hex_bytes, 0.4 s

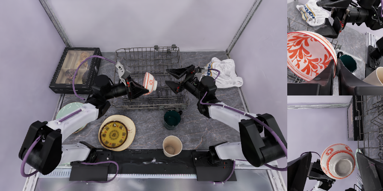R 107 618 458, -65 4 76, 2 100 -4, 85. L -8 608 377, 96 1 29, 27 -33 -90, 5. Camera 853, -2 87 49, 100 3 0

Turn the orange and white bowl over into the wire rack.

7FD7F480C80A7F27EF00089078883C82E8BF714FFF
